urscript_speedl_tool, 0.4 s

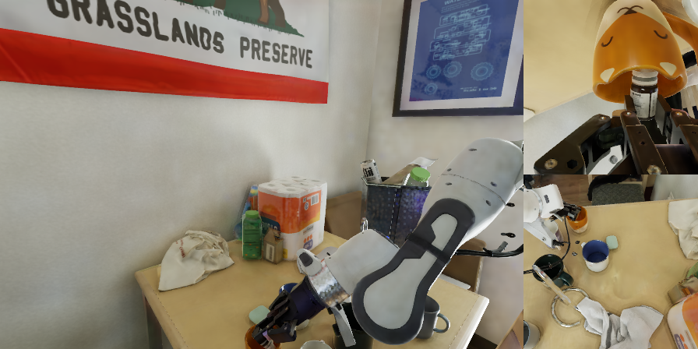R 7 464 483, -73 68 2, -5 -4 -100, 24. Camera 573, 0 21 98, 100 -2 0

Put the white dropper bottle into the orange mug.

speedl(in_tool([-0.002, -0.001, -0.003, 0.00, 0.00, 0.00]), a=5)
rq_move(255)
